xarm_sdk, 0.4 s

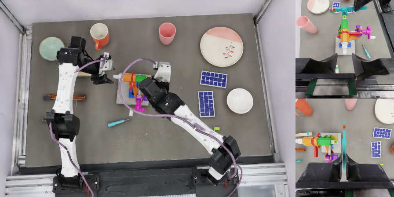R 358 -67 198, 69 -4 -72, -11 -99 -5, 8. L 429 120 191, -10 -84 -53, -99 13 -1, 52. Camera -14 -11 1441, 26 -1 -97, -5 -100 0
right.set_servo_cartesian([357.9, -66.7, 197.7, -175.9, -43.5, -9.2])
right.set_gripper_position(75)
left.set_servo_cartesian([429.0, 119.8, 191.2, -178.4, -58.0, -98.8])
left.set_gripper_position(507)

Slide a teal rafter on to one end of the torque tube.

right.set_servo_cartesian([357.5, -69.1, 197.0, -179.1, -43.7, -7.4])
right.set_gripper_position(0)
left.set_servo_cartesian([423.7, 116.0, 184.6, -182.2, -58.7, -95.7])
left.set_gripper_position(516)
